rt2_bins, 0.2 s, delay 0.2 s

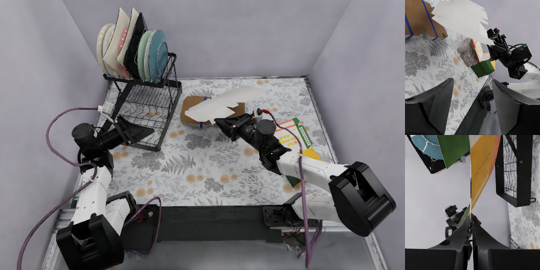R 295 -29 232, 73 67 -9, -13 0 -99, 2. L 240 215 249, 63 -78 -2, -41 -36 84, 52. Camera -140 6 849, 52 3 -86, 2 -100 -2

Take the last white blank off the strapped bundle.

0 118 120 134 131 124 144 255 129 124 129 128 128 122 113
